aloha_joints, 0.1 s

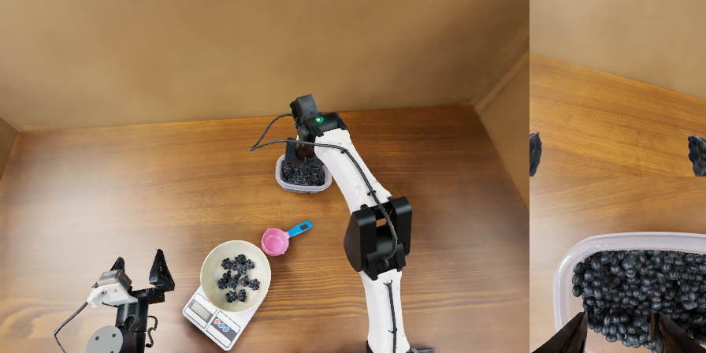R joints 14 135 125 -64 -1 23, 514 -122 112, 26 9 -96, -15 -98 -13, 36. L joints 4 2 2 -5 2 -14, 246 259 195, 100 3 -8, 5 -97 25, 88. Camera 71 -4 865, 47 -2 -88, -7 -100 -1
[0.065, 0.037, 0.031, -0.080, 0.032, -0.243, 1.00, 0.237, 2.360, 2.185, -1.116, -0.020, 0.402, 0.40]

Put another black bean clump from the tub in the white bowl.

[0.065, 0.037, 0.031, -0.080, 0.032, -0.243, 1.00, 0.224, 2.369, 2.152, -1.067, -0.031, 0.389, 0.41]
